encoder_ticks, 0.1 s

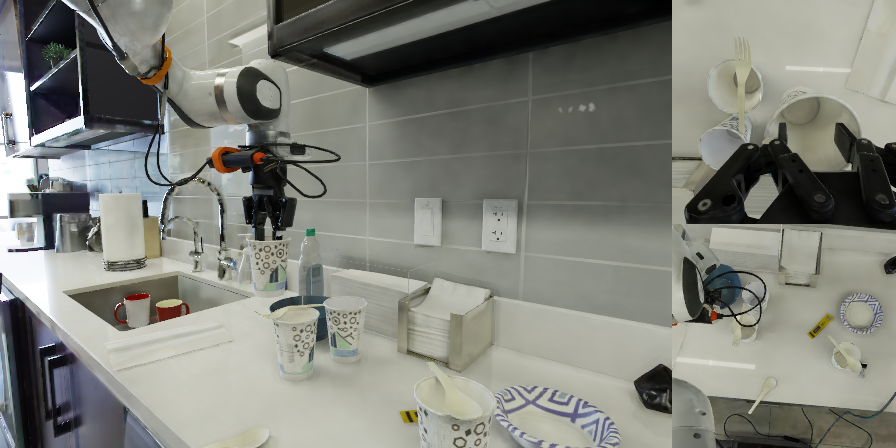R joints 8 8 11 -101 -1 108 17, 570 182 233, -3 0 -100, -4 100 0, 52. Camera 106 -423 345, 74 67 -10, 67 -74 -1
2135,2139,2169,895,2032,3281,2240,52

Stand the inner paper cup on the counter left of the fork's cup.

2151,2108,2181,789,2031,3373,2293,52
